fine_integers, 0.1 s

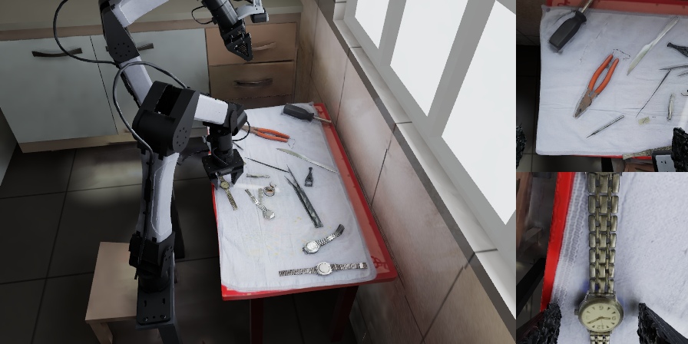R 187 66 15, 0 0 -100, 97 23 0, 51. L 280 277 313, 47 0 -88, 2 -100 1, 94. Camera 149 -784 884, 11 71 -70, 99 -15 1
18670,6608,1468,19483,24641,-73,5055,28003,27709,31279,30374,326,7672,9400

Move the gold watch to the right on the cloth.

18651,6578,1460,19480,24642,-98,1768,27991,27696,31289,30368,322,7674,9400
